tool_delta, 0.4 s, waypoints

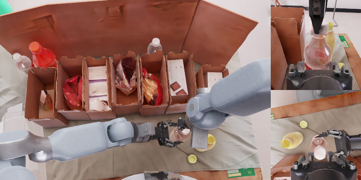R 187 946 152, 0 100 0, -99 0 13, 34. L 189 1060 152, 82 57 6, 7 0 -100, 64. Camera 1172, 0 95 31, 100 0 0

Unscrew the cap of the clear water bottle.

R501501487500501481466 L498500500500500500459
